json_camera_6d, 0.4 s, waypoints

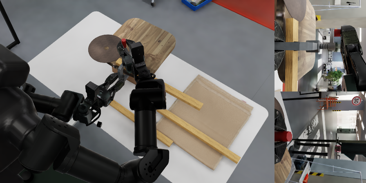R -58 -211 1252, -34 -69 64, 94 -31 17, 19. L -72 -72 1309, 57 -66 50, 82 47 -32, 14. Camera 1270, -1 -54 -84
{"right": {"position": [-0.058, -0.211, 1.252], "rotation": [-0.084, -0.656, -0.750, 0.935, -0.312, 0.168], "gripper": 0.019}, "left": {"position": [-0.072, -0.072, 1.309], "rotation": [0.025, -0.590, -0.807, 0.825, 0.468, -0.317], "gripper": 0.014}}

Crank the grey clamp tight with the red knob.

{"right": {"position": [-0.019, -0.209, 1.246], "rotation": [-0.083, -0.657, -0.749, 0.937, -0.308, 0.166], "gripper": 0.000}, "left": {"position": [-0.072, -0.073, 1.306], "rotation": [0.025, -0.590, -0.807, 0.825, 0.468, -0.317], "gripper": 0.000}}
